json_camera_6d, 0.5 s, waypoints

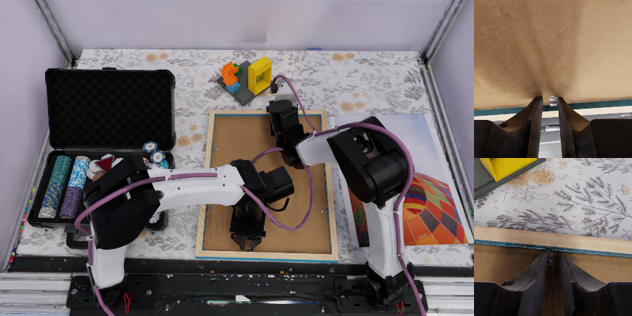R 129 -118 1104, 1 -59 81, 99 -10 -9, 17. L 25 202 926, 6 52 85, 98 12 -14, 17. Camera 929, -2 -51 -86
{"right": {"position": [0.129, -0.118, 1.104], "rotation": [-0.128, -0.802, -0.583, 0.992, -0.095, -0.087], "gripper": 0.017}, "left": {"position": [0.025, 0.202, 0.926], "rotation": [0.177, -0.847, 0.501, 0.983, 0.124, -0.139], "gripper": 0.017}}

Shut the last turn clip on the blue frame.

{"right": {"position": [0.124, -0.107, 1.089], "rotation": [-0.133, -0.807, -0.575, 0.991, -0.114, -0.068], "gripper": 0.017}, "left": {"position": [0.027, 0.183, 0.897], "rotation": [0.179, -0.848, 0.498, 0.982, 0.121, -0.147], "gripper": 0.016}}
